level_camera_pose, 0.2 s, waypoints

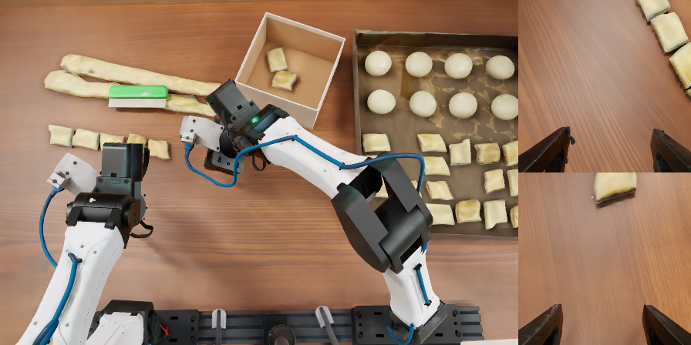R -101 859 303, -50 86 7, 16 1 99, 53. L -306 793 200, -55 77 31, 51 2 86, 52. Camera 919, -1 96 29, 100 1 0
R475715326450586507516501599053 L423698300445577531551502586052

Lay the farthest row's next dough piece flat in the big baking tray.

R456714331447584512520499598054 L423698300445577532552502585053
